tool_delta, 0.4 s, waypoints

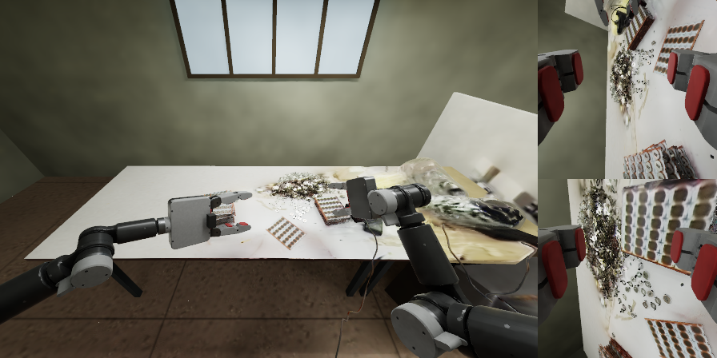R 310 599 626, -14 70 70, 10 71 -69, 105. L -81 513 474, 78 34 52, -7 88 -46, 106. Base. Camera 713, 0 61 79, 100 0 0

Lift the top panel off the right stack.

R500500500500500500501 L500500500500500500499 B520505499
